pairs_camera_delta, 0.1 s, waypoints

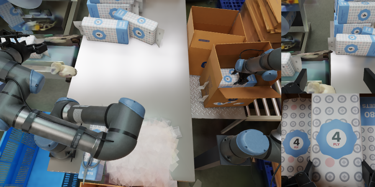R 675 -103 1381, -37 43 82, -4 -89 45, 74. L -478 -231 863, 4 -53 85, 100 4 -2, 88. Camera 1415, -1 -44 -90

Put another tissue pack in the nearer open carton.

R: position x=+0 y=+8 z=+17 rotation rx=+0.1 ry=+0.0 rz=+0.1 grip=-40
